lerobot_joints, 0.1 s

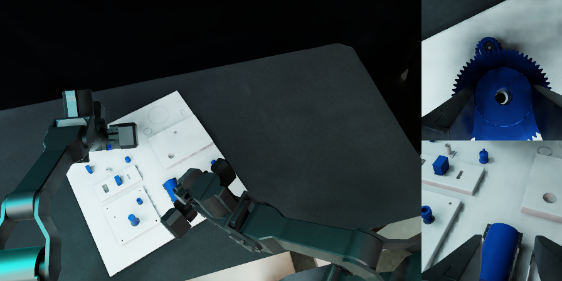R joints 45 83 35 14 9 5, 296 12 103, 69 48 -55, 57 -82 1, 30. L joints -8 116 83 -26 0 1, 492 179 65, 51 -8 -86, -15 -99 0, 29. Camera 20 -1 807, 47 -10 -88, -23 -97 -2
{"right_j1.pos": 45.4, "right_j2.pos": 83.2, "right_j3.pos": 35.4, "right_j4.pos": 13.8, "right_j5.pos": 8.7, "right_j6.pos": 5.5, "right_grip.pos": 35, "left_j1.pos": -8.2, "left_j2.pos": 115.9, "left_j3.pos": 82.9, "left_j4.pos": -26.0, "left_j5.pos": 0.4, "left_j6.pos": 0.6, "left_grip.pos": 34}

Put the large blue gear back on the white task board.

{"right_j1.pos": 45.4, "right_j2.pos": 83.2, "right_j3.pos": 35.4, "right_j4.pos": 13.8, "right_j5.pos": 8.7, "right_j6.pos": 5.5, "right_grip.pos": 35, "left_j1.pos": -8.2, "left_j2.pos": 115.5, "left_j3.pos": 83.6, "left_j4.pos": -26.8, "left_j5.pos": 0.5, "left_j6.pos": 0.6, "left_grip.pos": 21}
